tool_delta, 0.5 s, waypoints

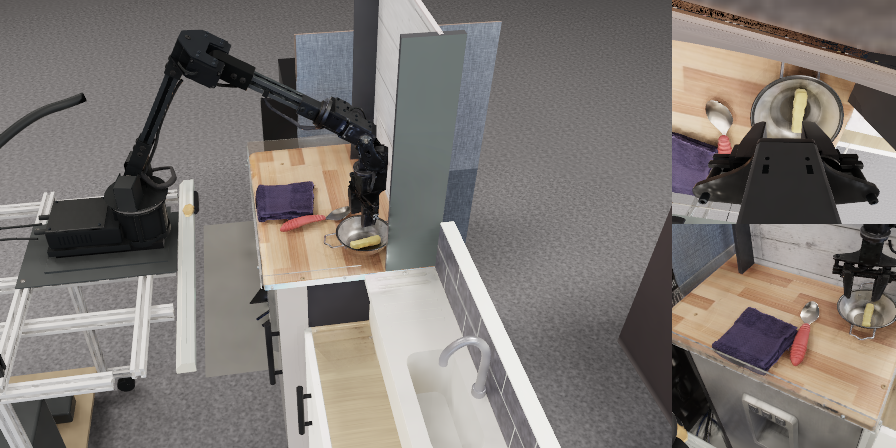R 45 708 895, -2 100 0, 39 1 -92, 31. Camera 770, 0 63 77, 100 0 0

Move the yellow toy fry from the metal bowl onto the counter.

R499516533499501499498
